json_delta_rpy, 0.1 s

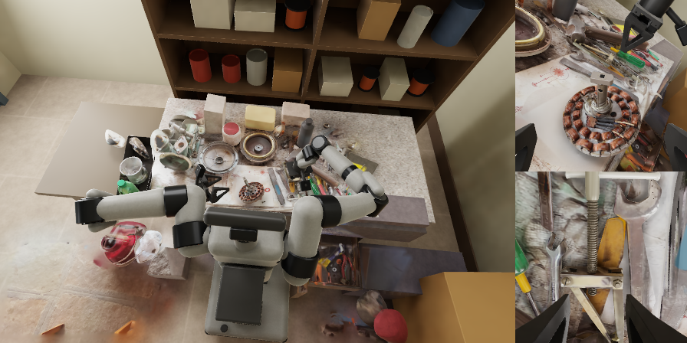R 388 -179 76, 1 2 -100, -27 96 2, 38. L 296 135 138, 44 -86 -24, -74 -50 45, 89. Camera -199 -32 1178, 48 2 -88, 7 -100 2

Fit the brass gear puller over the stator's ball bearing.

{"right": {"position": {"x": -1.3, "y": -2.5, "z": -9.6}, "rotation": {"roll": 1.0, "pitch": 0.5, "yaw": -0.3}, "grip": 0.30}}
